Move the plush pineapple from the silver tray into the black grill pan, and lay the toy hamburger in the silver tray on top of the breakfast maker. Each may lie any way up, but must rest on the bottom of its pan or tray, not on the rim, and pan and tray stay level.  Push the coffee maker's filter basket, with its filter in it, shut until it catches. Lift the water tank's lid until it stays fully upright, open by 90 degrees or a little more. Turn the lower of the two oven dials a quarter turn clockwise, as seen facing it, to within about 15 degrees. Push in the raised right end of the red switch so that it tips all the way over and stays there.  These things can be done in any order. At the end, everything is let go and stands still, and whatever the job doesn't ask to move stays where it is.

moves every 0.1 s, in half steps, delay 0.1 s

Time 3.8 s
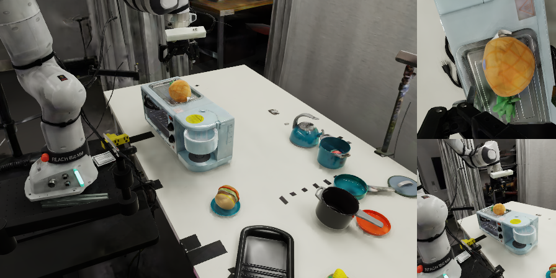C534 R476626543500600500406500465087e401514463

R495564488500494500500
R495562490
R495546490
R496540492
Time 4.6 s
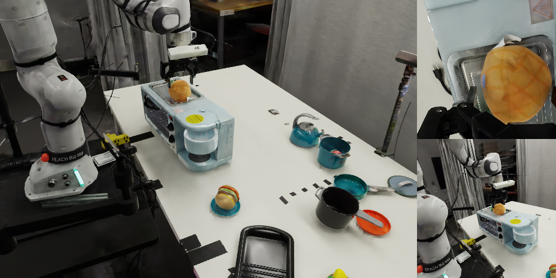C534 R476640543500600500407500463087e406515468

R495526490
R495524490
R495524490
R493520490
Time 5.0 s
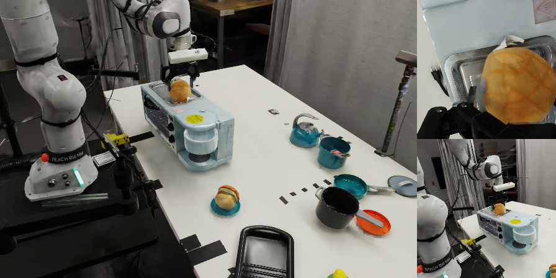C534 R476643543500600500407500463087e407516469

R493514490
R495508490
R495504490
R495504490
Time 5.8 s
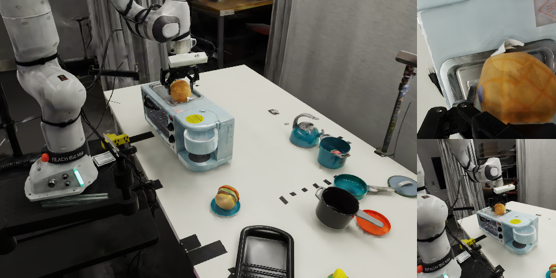C534 R476645542500600500407499463087e408516470

R498494498
R498494498
R498494498
hold
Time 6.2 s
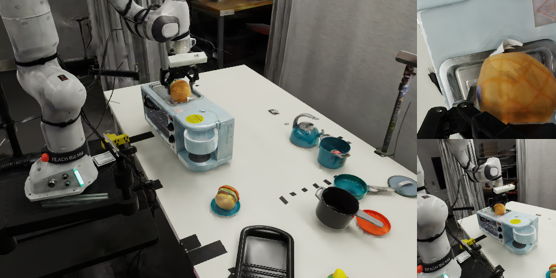C534 R476645542500600500407500463087e407516469

hold
hold
hold
hold
R502502500500498500460
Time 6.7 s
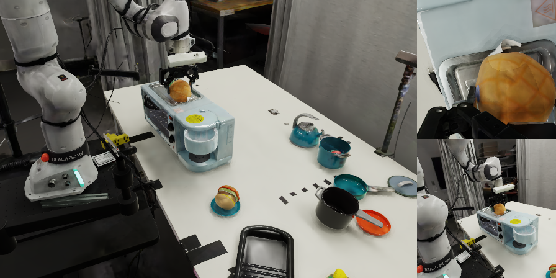C534 R476644541500600500407500463087e407516469

R502500500500498500460
R502500500500500500460
R502500500500500500460
R500500500500500500460
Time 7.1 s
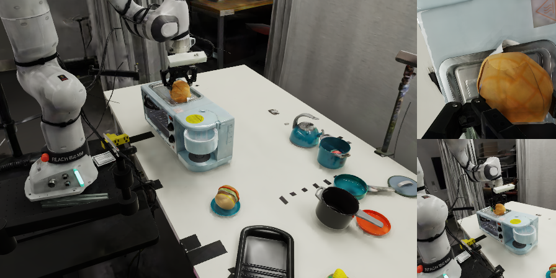C534 R476644541500600500407500463057e407515469

R500500500500500500460
R500500500500500500460
R500500500500500500460
R500460500500500500460
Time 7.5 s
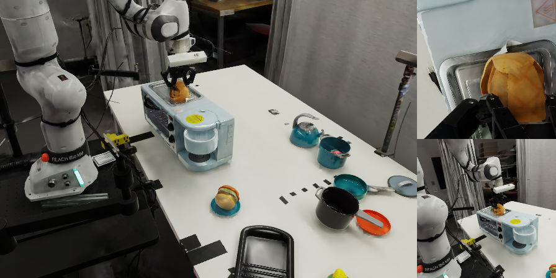C534 R476644541500600500407500463040e406515468

R500422500500500500460
R507392484500502500460
R512376467498504500490
R529398422498510500490
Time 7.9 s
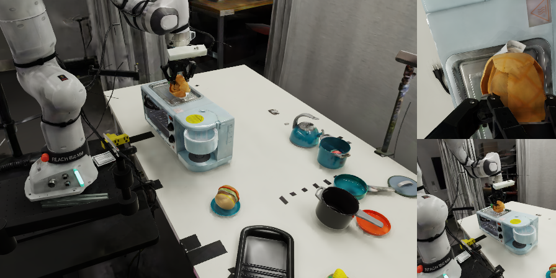C534 R476634541500600501407501463039e403515464

R545430381498514500490
R559464350496516500490
R560488334496518500490
R556498332496518502490
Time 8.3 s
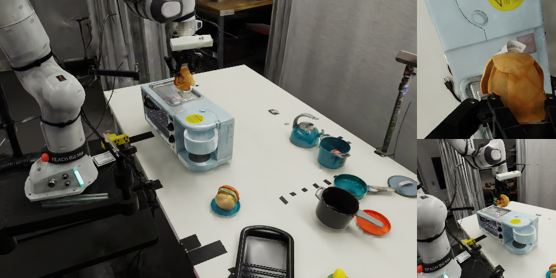C534 R485625523500600501404501471038e397514455

R552500336496518500490
R550498339496518500490
R550496341496518500490
R552496340498518500490
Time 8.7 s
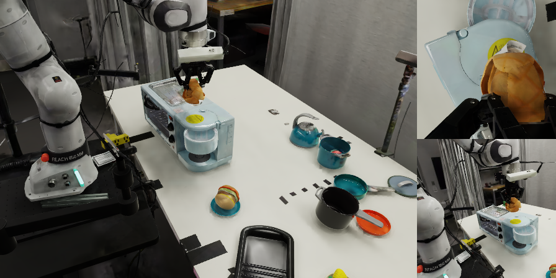C534 R494626499500600501402500481038e395514450

R554496340498518500490
R554496340496518500490
R558496342496518500490
R565494344496518498490
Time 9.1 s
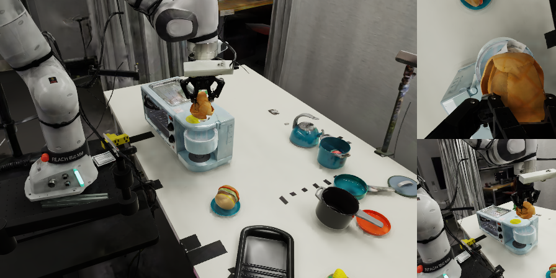C534 R501627475500600502400500491038e395514448

R571494343494520500490
R576498341494520500490
R580502339492518500490
R582504339492518502490
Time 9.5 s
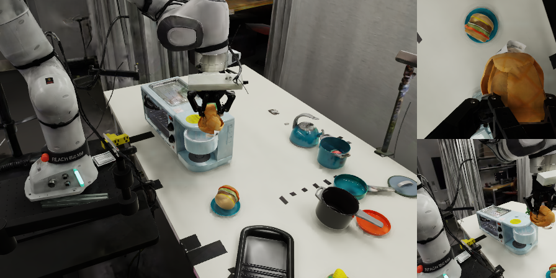C534 R508626452501600503400501501038e398515447

R582506341494520502490
R584508343494518502490
R586510340494518502490
R586518340494514504490
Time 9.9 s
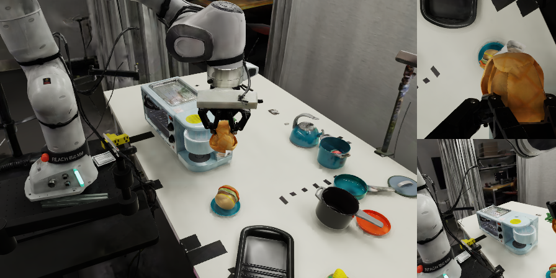C534 R517626429502600502401501510037e408516450

R586526338494512504490
R584538339494506504490
R582546339494504506490
R582552341494500506490
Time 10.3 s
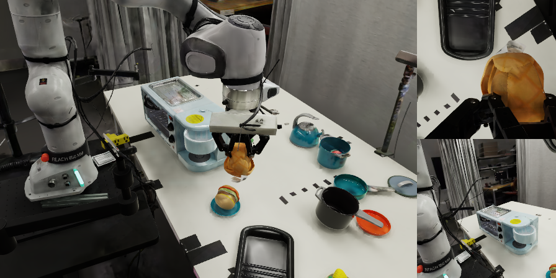C534 R527630406503600502401503516037e424520452

R582556343496500508490
R577570355496498508490
R574584367498498508490
R560608404500498508490
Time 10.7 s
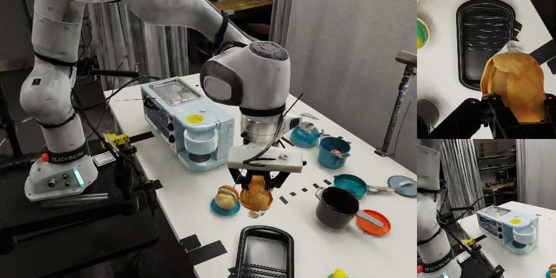C534 R535637384503600499401503516037e442529450

R548624437502498506490
R534624468
R529616484
R525588490
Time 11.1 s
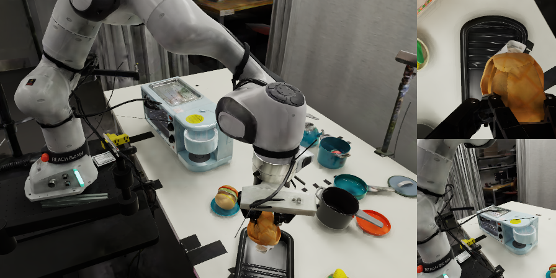C534 R538654377499600500401499515037e453539447

R523564491
R521538491
R519520491
R519512491
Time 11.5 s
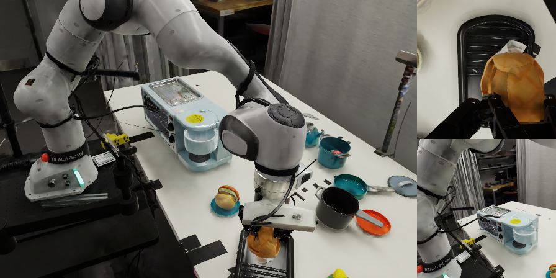C534 R539661377499600500401499515037e457543446

R518510493
R516512493
R516512495
R512512493
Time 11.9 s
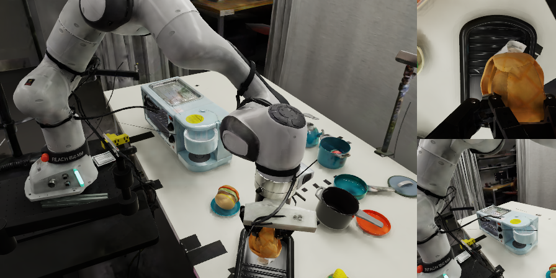C534 R540661377500600500401500515037e457544445

R510510493
R506506496
R504502500
hold
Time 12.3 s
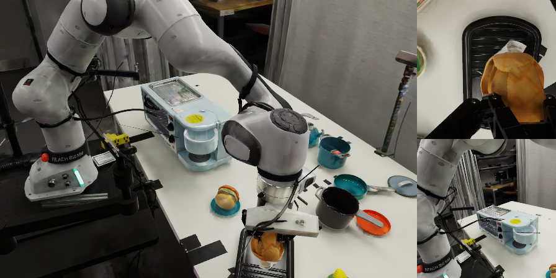C534 R541662376500600501401500515037e458545444

hold
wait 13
R498528502
R500558502498498502490
R502568502
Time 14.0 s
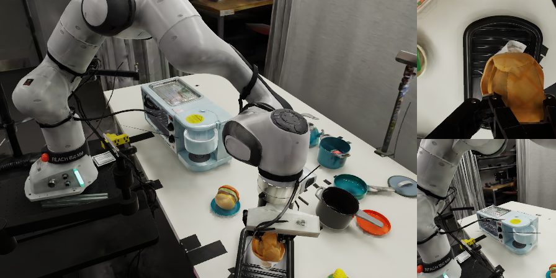C534 R541663376500600501401500515036e459546444

R506588500
R508598496500496500490
R507588492
R507582490
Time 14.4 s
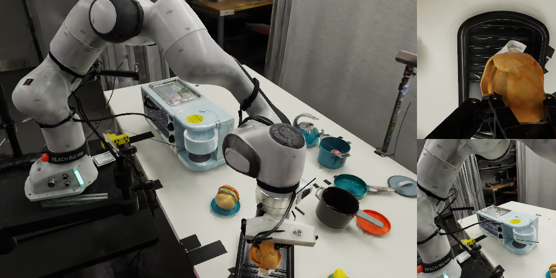C534 R540675378499600500401499514036e461550444

R511572487
R515562489
R517546489
R517540489
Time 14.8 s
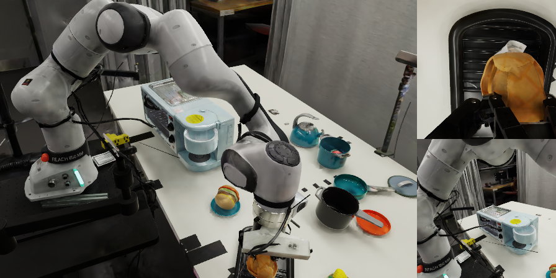C534 R540683378499600500401499514036e464554442

R517538489
R515536489
R515536489
R513536491
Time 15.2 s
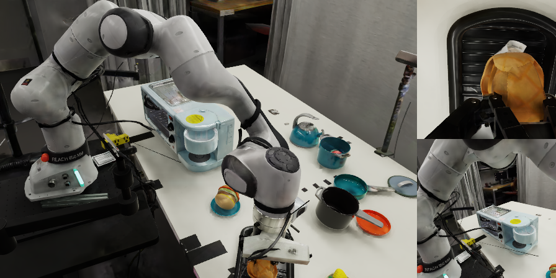C534 R540687377499600500401499514036e465557442

R513536491
R513536491
R513530491
R513524491
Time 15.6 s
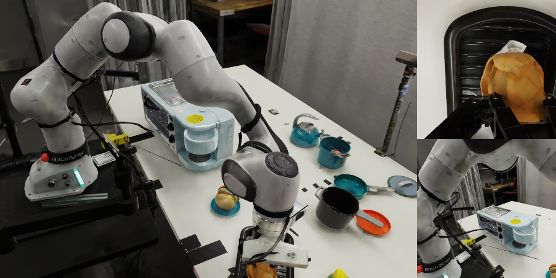C534 R540690378499600500401499514036e466558441

R515518491
R515516491
R511514491
R508510494
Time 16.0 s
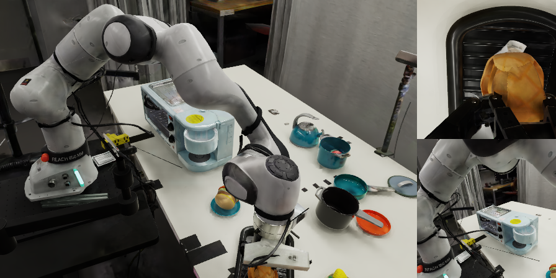C534 R541691377499600500401499513036e466560440

R504506496
hold
hold
R498502504
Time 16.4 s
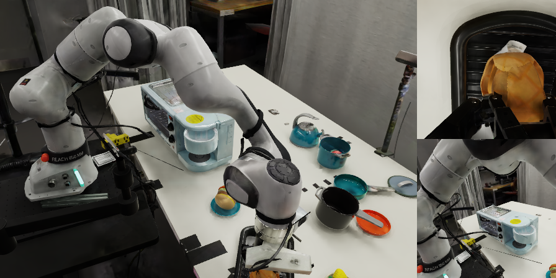C534 R542692376500600500401500513036e467561439

R498500504
R496500504
R496500502
R496500502
R496500502
R496500502
R496500502
R496500502
R496500502
R496500502
R496500502
R496500502
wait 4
R498500502500500500540
R498498502500500500540
R498498502500500500540
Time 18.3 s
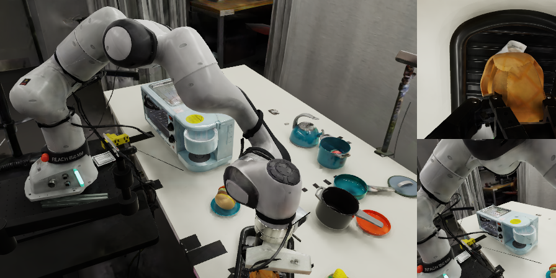C534 R542692376500600500401500513043e467561439

R500496502500500500540
R502494500500498500536
R504494500500498498527
R504448498500500498518
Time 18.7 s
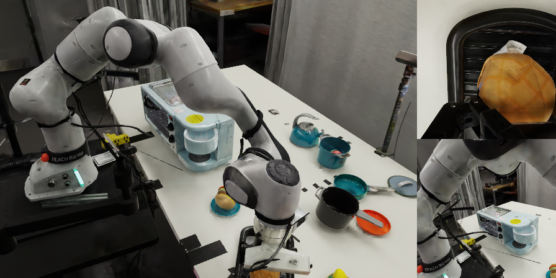C534 R541693377499600501401499513078e466560439

R504404498500500498510
R502366498
R492342500
R479344519500514504500
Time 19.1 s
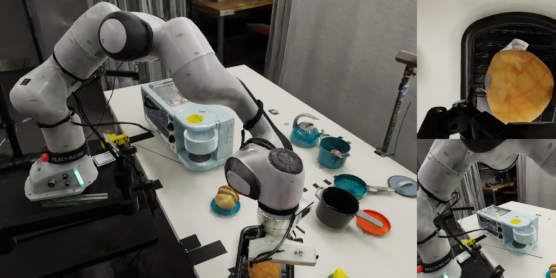C534 R544679376502600500401502511087e463554441

R470356538500528506500
R462400562500548506500
R457440579500560506500
R453476587500570506500
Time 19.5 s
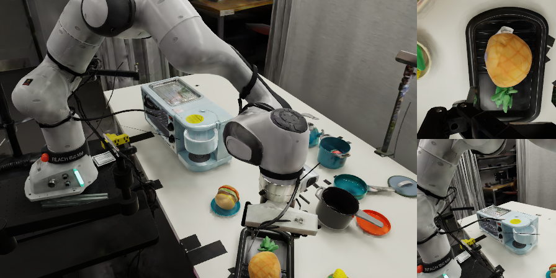C534 R543661382502600501404502529087e457543446

R451494587498572506500
R455500581496574504500
R459498577496576502500
R463494574496576500500
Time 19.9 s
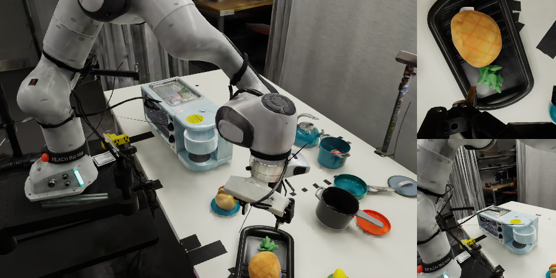C534 R537663397499600502421498561087e452538453

R465492574496578498500
R467490576496578498500
R469490578498578496500
R471492578498578496500
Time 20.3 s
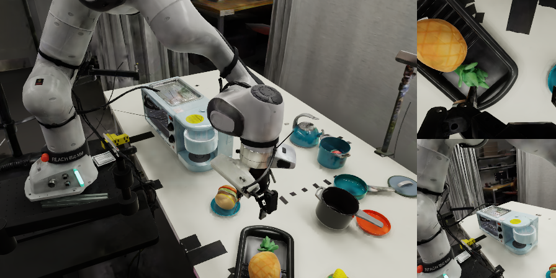C534 R532664409498600501449498586087e448534460

R471492576498578496500
R471492576498578496500
R473490576498578496500
R475490576498578496500
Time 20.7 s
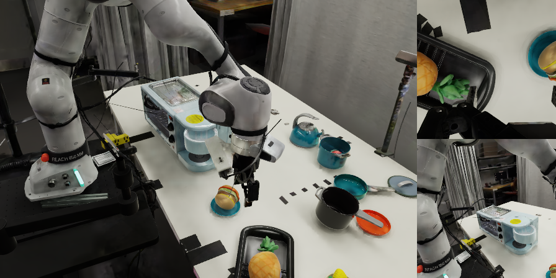C534 R528665422498600501484499599087e443530465

R475490576498578496500
R475490576498576496500
R477492576498576496500
R478490569498572496500
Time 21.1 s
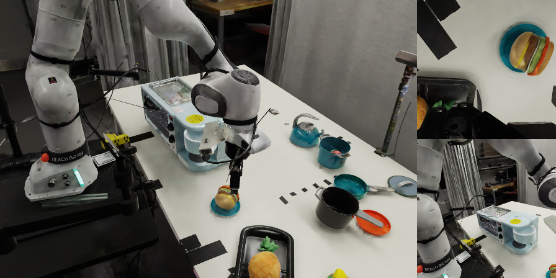C534 R523665435498600500522500598087e439528470

R482490563498566496500
R489488545500552496500
R496488528500540496500
R501486510500526494500
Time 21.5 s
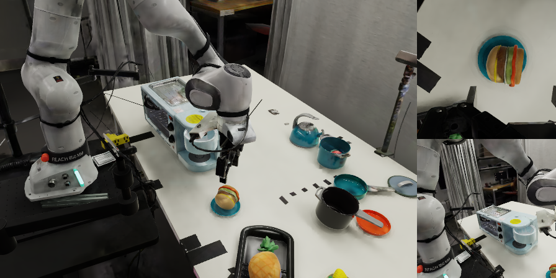C534 R520666445498600500547501588087e435526473

R506486500500516494500
R508486496500510496500
R510486495500508496500
R512486495500506496500
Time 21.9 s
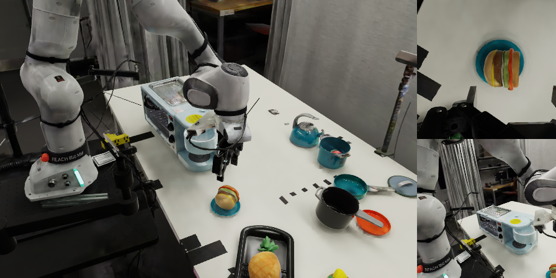C534 R519666445498600500551501586087e434525473

R512486495500506496500
R510488497
R508490498
R504494500
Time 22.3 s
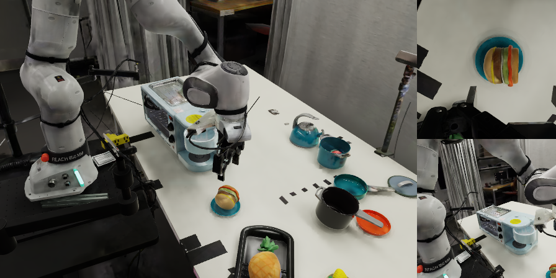C534 R520664445500600501553500585087e434525472

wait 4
R500502496
R500502496
R500502496
R500502496
hold
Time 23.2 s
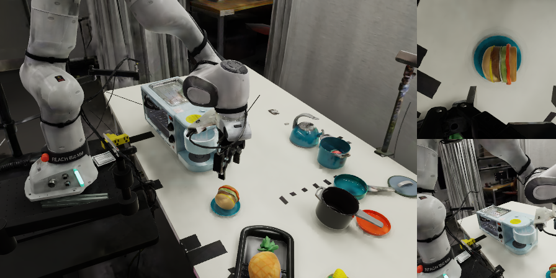C534 R521664445500600501553499585087e433525472

hold
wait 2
R498532498498498500500
R496562498498496500500
R496576498498494500500
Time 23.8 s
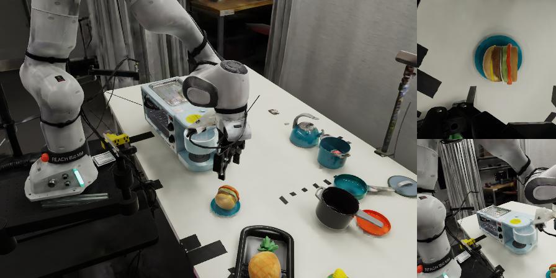C534 R520666445500600500553500585087e435526473

R496592498500492500500
R500592496500494502500
R502586496
R508562496
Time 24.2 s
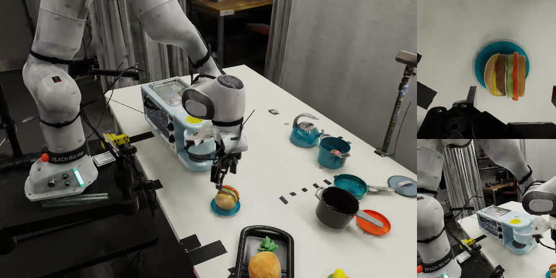C534 R518678445499600499551501586087e441530475

R514552497
R518544499
R516540501504496498500
R516538501
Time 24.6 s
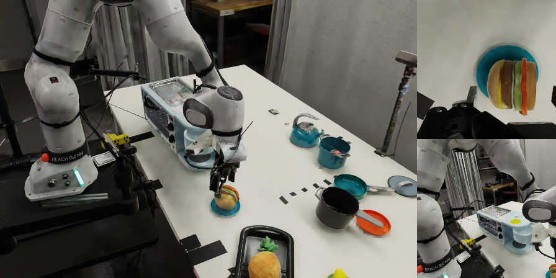C534 R518684444499600498551502586087e446534477

R514536501
R514532501
R514532501
R512530501
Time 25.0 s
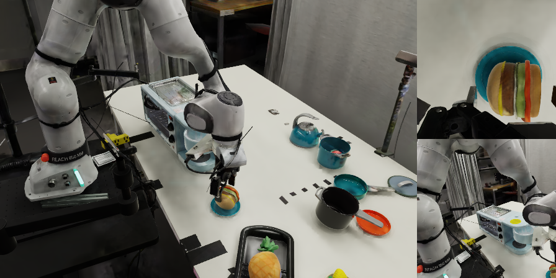C534 R518687444499600498551502586087e448537477

R512528503
R512524503
R512518503
R512514501
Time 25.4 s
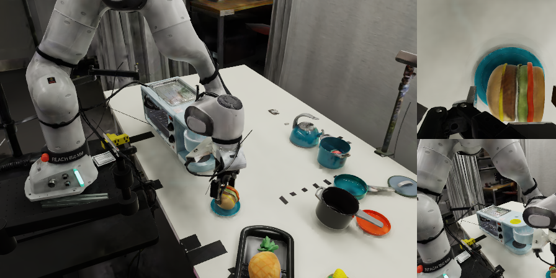C534 R518690444499600498551502586087e450538477

R512510501
R512510501
R512510503
R510510501
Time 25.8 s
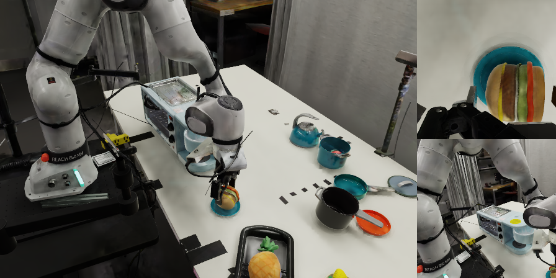C534 R519690444500600499550501586087e450539477

R506508502
R502504502
hold
hold
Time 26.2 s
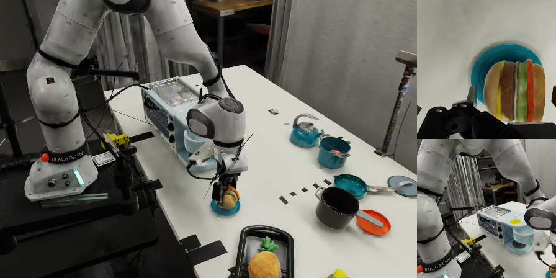C534 R520691444500600500550500587087e451540477

hold
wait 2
R498498500500500500460
R498498500500500500460
R498496500500500500460
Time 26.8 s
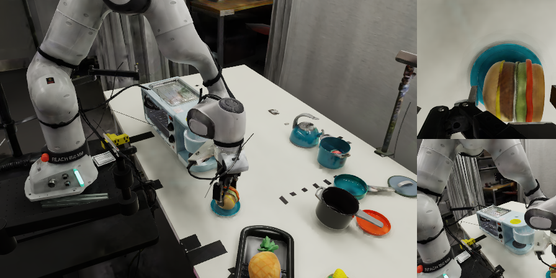C534 R520691445500600500550500587075e451540477

R498496500500500500460
R498496500500500500460
R496498500500500500460
R496456500500500500460
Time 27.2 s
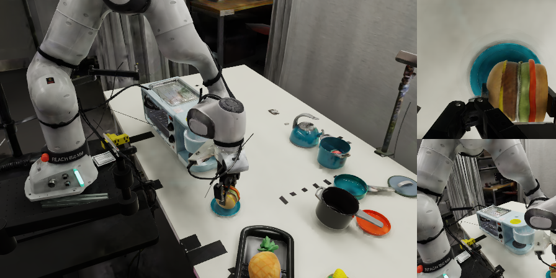C534 R520691445500600500550500587061e450539477

R496414500500500500460
R494374504
R489350513
R479342521506496502490
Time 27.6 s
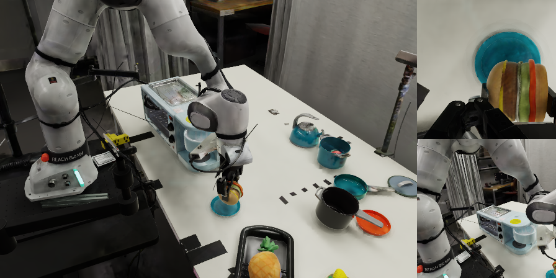C534 R523679442501600497548502588061e444533475

R472342526506492504490
R466340528506484504490
R464336530506478504490
R462334536508472502490
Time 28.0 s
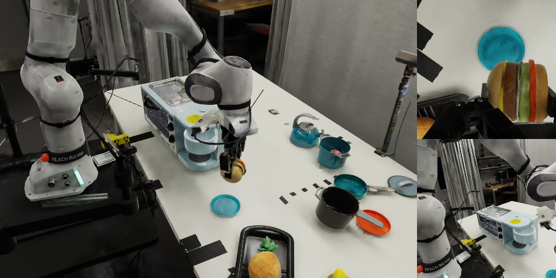C534 R523656444500600496540503592061e428522467

R463332542508468502490
R452346567508464502490
R445360586506462502490
R435398616504464502490
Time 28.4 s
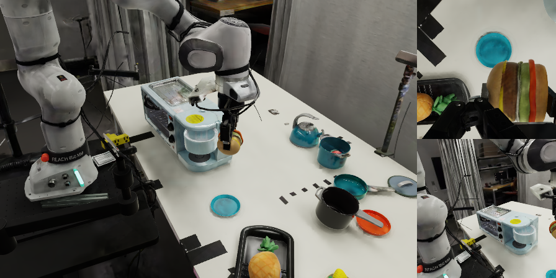C534 R518633451500600499521501598061e412516452

R428434635502466500490
R421470645500468500490
R417494645498470502490
R417502641496472502490
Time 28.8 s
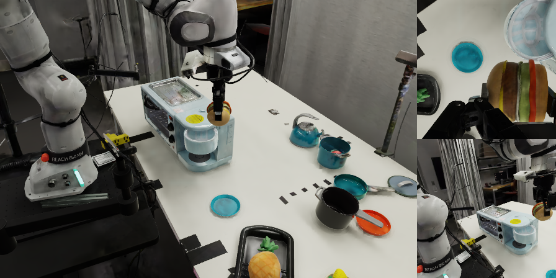C534 R509625473501600502502498600061e402515444

R420504637496472500490
R422502635496472500490
R424502635496474500490
R426502637498474498490
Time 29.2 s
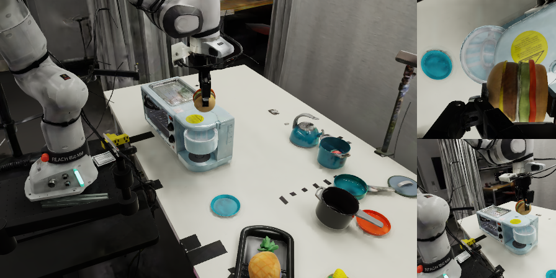C534 R498626495500600501485499599061e400515444

R428502639498474500490
R429502641500474500490
R433504642500476500490
R437508644500476500490
